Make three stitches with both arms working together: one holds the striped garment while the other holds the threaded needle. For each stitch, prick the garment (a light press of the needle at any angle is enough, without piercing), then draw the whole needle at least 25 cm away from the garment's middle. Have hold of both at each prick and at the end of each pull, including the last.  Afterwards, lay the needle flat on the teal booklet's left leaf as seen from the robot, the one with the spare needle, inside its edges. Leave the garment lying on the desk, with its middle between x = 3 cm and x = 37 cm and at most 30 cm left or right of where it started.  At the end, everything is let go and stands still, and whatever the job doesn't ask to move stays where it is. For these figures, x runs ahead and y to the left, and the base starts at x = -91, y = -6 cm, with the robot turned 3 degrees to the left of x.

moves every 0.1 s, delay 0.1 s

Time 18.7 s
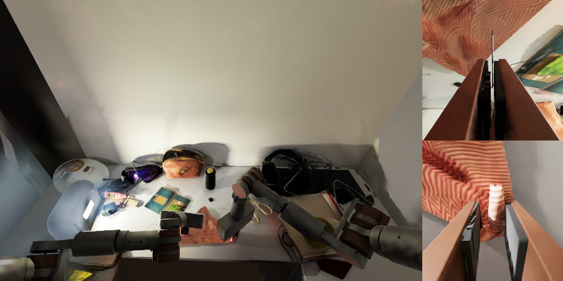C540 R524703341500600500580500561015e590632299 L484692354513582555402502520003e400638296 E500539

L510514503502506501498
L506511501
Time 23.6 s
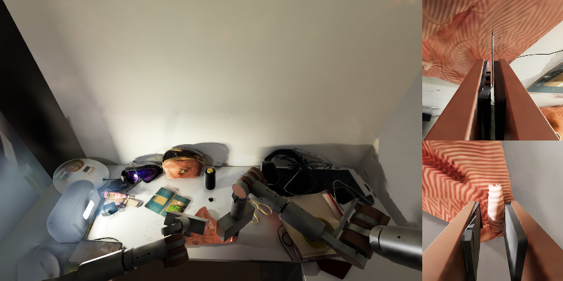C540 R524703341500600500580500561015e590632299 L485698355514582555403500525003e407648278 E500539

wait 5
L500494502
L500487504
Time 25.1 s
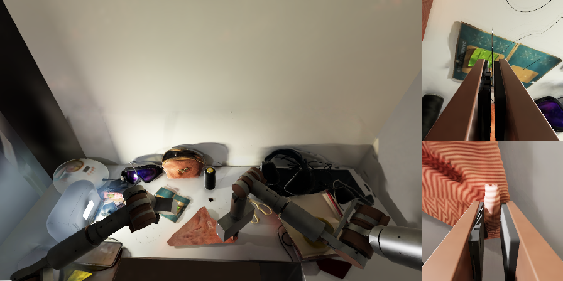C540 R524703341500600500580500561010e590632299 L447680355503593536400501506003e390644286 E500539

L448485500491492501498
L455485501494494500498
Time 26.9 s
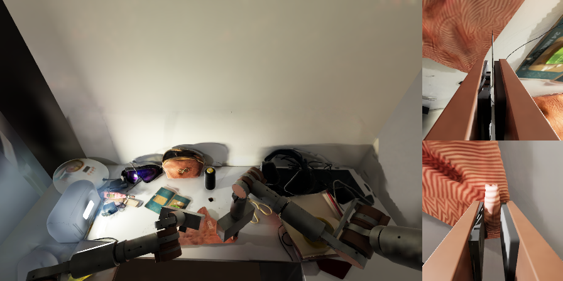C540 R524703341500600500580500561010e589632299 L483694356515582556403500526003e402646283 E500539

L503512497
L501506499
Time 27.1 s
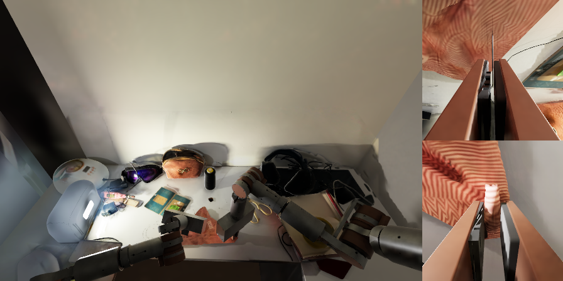C540 R524703341500600500580500561010e590632299 L483697355514582555403499526003e404647281 E500539

L500503500e505504489
L500502500e506504487
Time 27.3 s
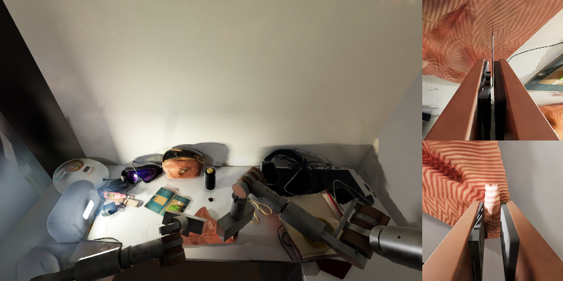C540 R524703341500600500580500561010e590632299 L483698356514582556403499526003e405648280 E500539

L500503499
hold
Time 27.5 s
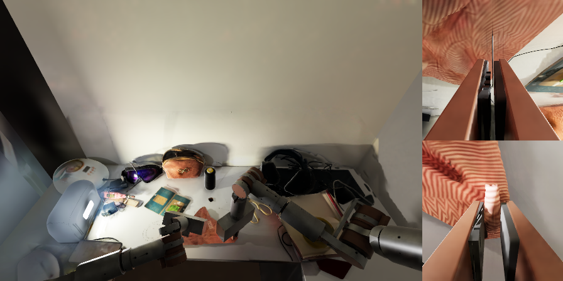C540 R524703341500600500580500561010e589632299 L483698355514582556403499525003e405648278 E500539

hold
hold
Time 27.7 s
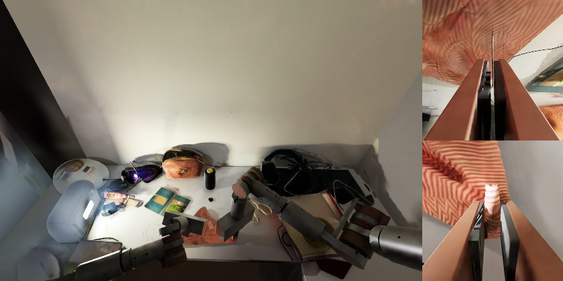C540 R524703341500600500580500561010e589632299 L483698356514582556403499526003e405648278 E500539

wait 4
L500493502
L499487504
L489478507499499500498
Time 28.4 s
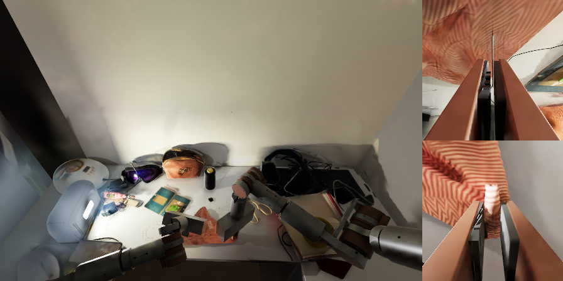C540 R524703341500600500580500561010e590632299 L483697355514582555403499525003e405648278 E500539

L478470508498498500498
L460470506494494500498
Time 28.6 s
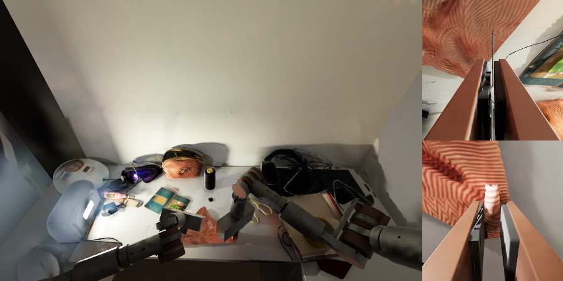C540 R524703341500600500580500561010e590632299 L478691356513583554403500524003e403648280 E500539

L447474503491492500498
L441479501490490501498
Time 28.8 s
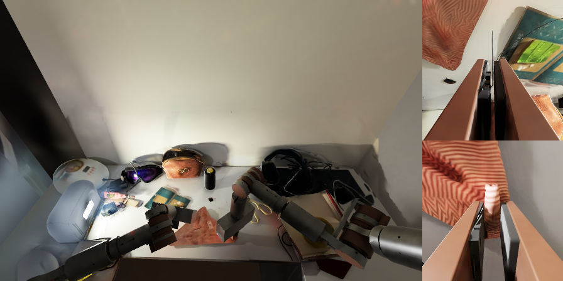C540 R524703341500600500580500561010e590632299 L467685357510587548402501518003e399647281 E500539

L438483499488489502498e470490517
L440484499488489501498e467488520
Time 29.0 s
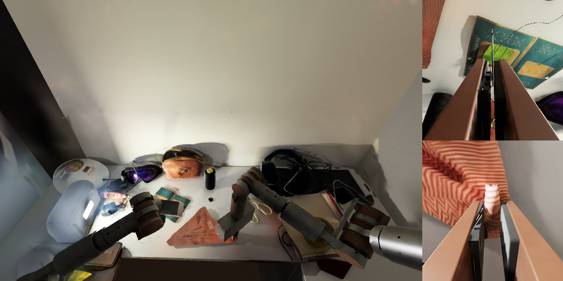C540 R524703341500600500580500561010e590632299 L454682356505592540401501510003e393646284 E500539

L437483501489489501498
L447485500491492501498
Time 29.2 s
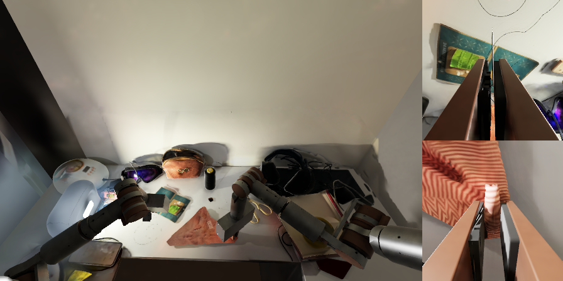C540 R524703341500600500580500561010e590632299 L440679355501595532400501501003e387644287 E500539

L457486501494494501498
L472489502497497500498e480492507
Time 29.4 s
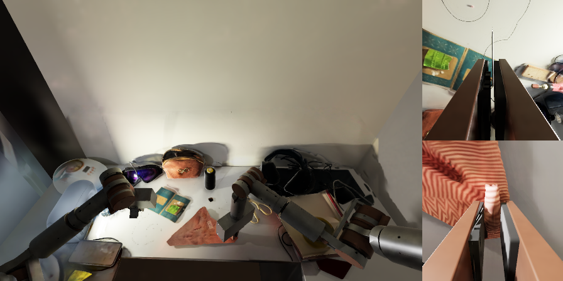C540 R524703341500600500580500561010e590632299 L431676355499596527400500497003e382642288 E500539

L482492501498498500498e483493506
L490496501
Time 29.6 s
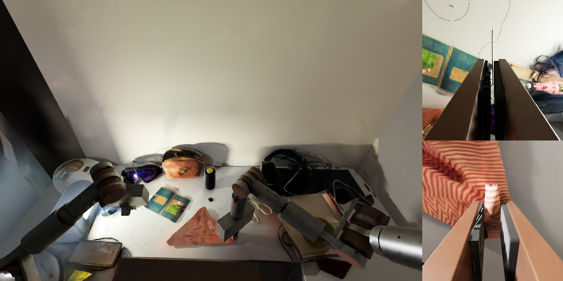C540 R524703341500600500580500561010e590632299 L427674355499597525400500496003e379641289 E500539

L498499501
hold
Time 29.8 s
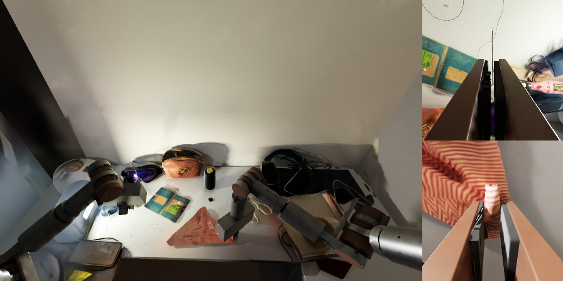C540 R524703341500600500580500561010e590632299 L426674355498597525400499495003e379640290 E500539

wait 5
R500497500 L503503504500499500498
R500494500 L505506508499497499498
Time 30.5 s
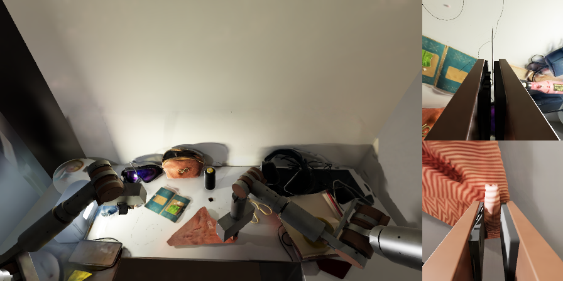C540 R524703341500600500579500561010e590632299 L426675356498597525400499495003e379640290 E500539

R502488499500500500529 L511511518496492498498
R503483499500500500529 L516516526494487498498
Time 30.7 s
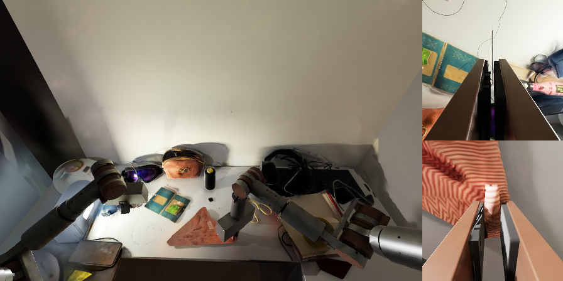C540 R524700340500600499579501561023e590632299 L428677359498597522401500489003e383639293 E500539

R507477497500500500515 L522517533492482497498
R511474495 L524519535489478497498
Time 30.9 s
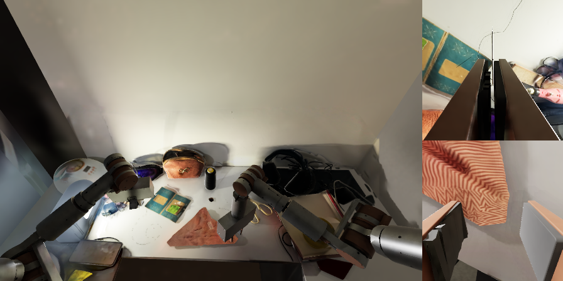C540 R526696338500600499579501561038e592632299 L432682366497599516403501475003e390636298 E500539

R515475494 L527520539489476496498e542464538
R517476493 L527523541490477496498e541453542
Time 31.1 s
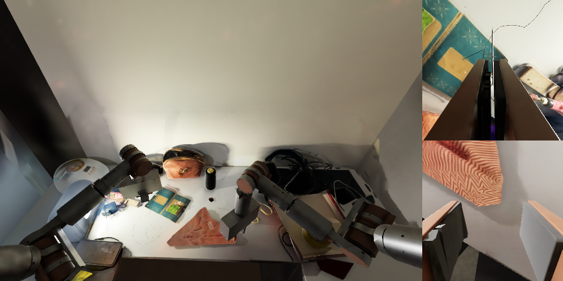C540 R529691337500600499579500562038e595632300 L438687374498600507410501457003e399629305 E500539

R514480494 L517529532492486499498
R511484496 L515528527496493499498
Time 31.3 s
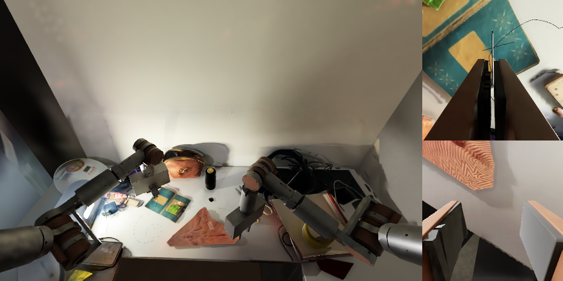C540 R532686336500600499579500562038e598632301 L443693383500600501416501446003e407620313 E500539

R507489497 L507521518
R504492498 L501517507
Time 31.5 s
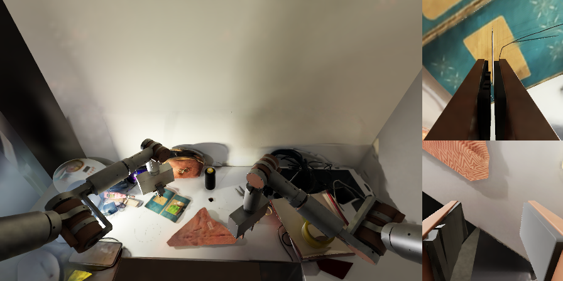C540 R534683335500600499579500562038e599632301 L444699386500600499417500444003e412613317 E500539

R502496500 L501510503
R500499500 L501505500
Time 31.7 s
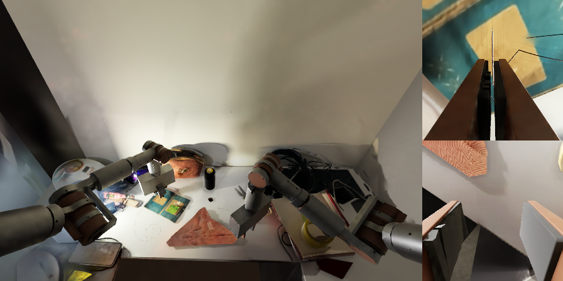C540 R534682335500600499579500562038e600632301 L444702387500600499417500444003e414611318 E500539

L501503500
L500503500
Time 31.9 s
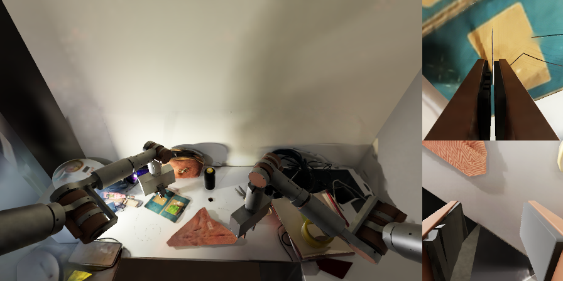C540 R534682335500600499579500562038e600632301 L444702387500600500417500444003e415610319 E500539

Le496499502
Le495500501
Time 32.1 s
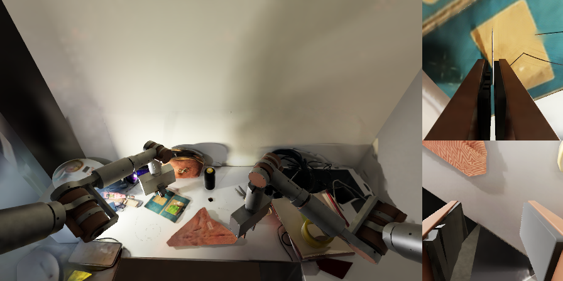C540 R534682335500600499579500562038e600632301 L445702388501600500417500444003e415609319 E500539

hold
hold
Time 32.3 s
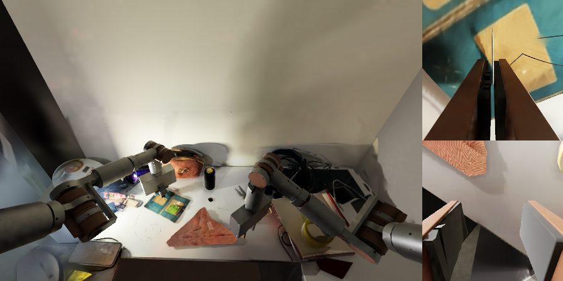C540 R534682335500600499579500562038e600632301 L445702388501600500417500444003e415609319 E500539

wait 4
L500499500500500500514
L500498500500500500512
